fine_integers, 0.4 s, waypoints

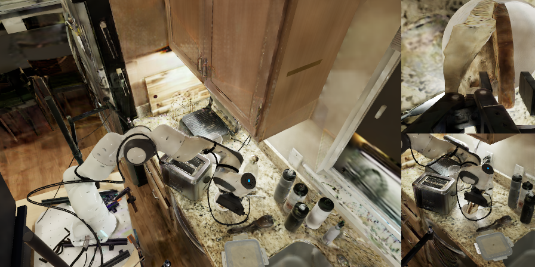R 638 -107 89, -5 36 -93, -66 69 30, 32. Camera 258 -706 1340, 24 63 -74, 93 -36 0
63755,-10677,8879,-10732,28156,5495,3248

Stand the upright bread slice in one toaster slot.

63751,-10681,8820,-10735,28170,5506,668
